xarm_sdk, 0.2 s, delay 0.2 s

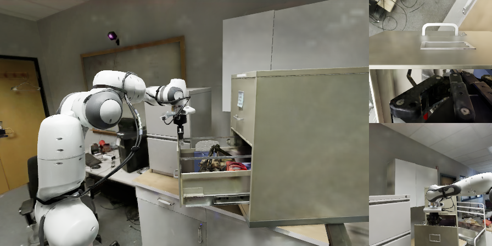R 605 -8 406, -1 -2 -100, 82 57 -1, 0. Camera -180 -550 739, 82 53 -22, 54 -84 -4
arm.set_servo_cartesian([604.8, -8.3, 405.5, -179.2, 0.7, 124.6])
arm.set_gripper_position(4)

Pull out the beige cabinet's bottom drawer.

arm.set_servo_cartesian([560.3, 48.7, 407.6, -179.6, -0.2, 124.2])
arm.set_gripper_position(0)
